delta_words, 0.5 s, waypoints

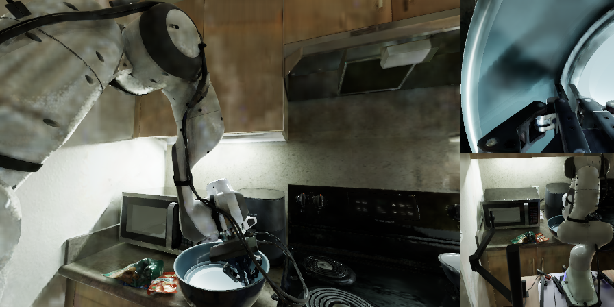R 69 373 603, 32 95 1, -94 32 14, 9. Camera 423, 0 -7 100, 100 -2 0

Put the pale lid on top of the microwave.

R left 3 up 70 near 10 tipnear 1 cw 5 tipleft 10 close 9
